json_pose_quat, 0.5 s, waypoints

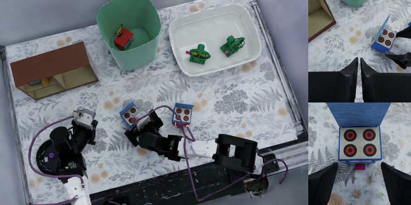R 291 87 51, 79 37 -50, 42 -91 0, 91. L 318 237 187, 67 -56 -48, -62 -78 5, 4. Camera 57 88 1387, 22 -6 -97, -27 -96 0
{"right": {"position": [0.291, 0.087, 0.051], "rotation": [0.108, -0.845, -0.189, -0.489], "gripper": 0.091}, "left": {"position": [0.318, 0.237, 0.187], "rotation": [0.187, 0.817, -0.270, 0.474], "gripper": 0.004}}

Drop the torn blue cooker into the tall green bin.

{"right": {"position": [0.316, 0.098, 0.041], "rotation": [0.117, -0.842, -0.193, -0.491], "gripper": 0.092}, "left": {"gripper": 0.003}}
